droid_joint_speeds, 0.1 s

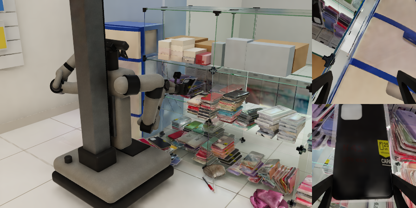R joints 7 -10 -29 -130 -29 65 -1, 555 -39 424, 91 7 -40, 14 -98 15, 77. L joints 43 71 125 -141 29 -37 -90, 283 244 637, 77 -1 -64, -31 86 -40, 90. Camera -1043 -1102 1031, 73 59 -34, 63 -78 0

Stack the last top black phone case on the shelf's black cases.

[0.01, -0.66, 0.39, 0.45, 0.01, 0.02, 0.29, 0.40, 0.00, 0.00, 0.00, 0.00, 0.00, 0.00, 0.00, 0.01]
